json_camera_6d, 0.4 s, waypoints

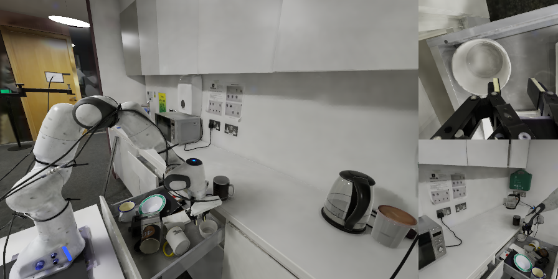R -47 411 858, 6 93 36, -88 21 -42, 40. Camera 571, 4 -95 -31
{"arm": {"position": [-0.047, 0.411, 0.858], "rotation": [0.469, 0.290, -0.835, -0.882, 0.214, -0.421], "gripper": 0.040}}

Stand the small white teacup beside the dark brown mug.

{"arm": {"position": [-0.042, 0.475, 0.878], "rotation": [0.447, 0.305, -0.841, -0.892, 0.222, -0.394], "gripper": 0.041}}
